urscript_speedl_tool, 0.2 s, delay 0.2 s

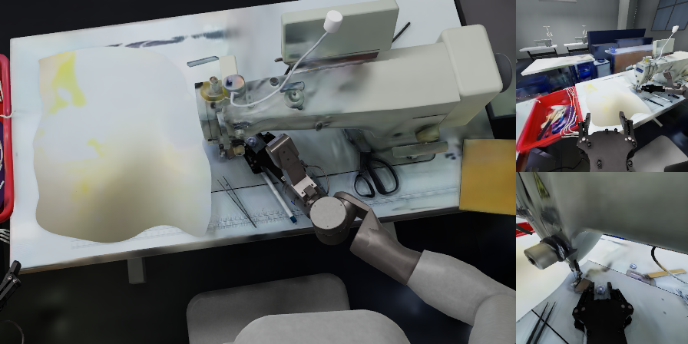R -12 1041 375, -59 34 74, 78 0 62, 30. L -419 817 90, 22 27 94, 97 1 -23, 70. Camera 1057, 0 96 28, 100 0 0

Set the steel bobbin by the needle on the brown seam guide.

speedl(in_tool([0.003, 0.000, 0.000, 0.00, 0.00, 0.00]), a=5) # right
rq_move(222) # right
speedl(in_tool([0.000, 0.000, 0.000, 0.00, 0.00, 0.00]), a=5) # left
rq_move(0) # left
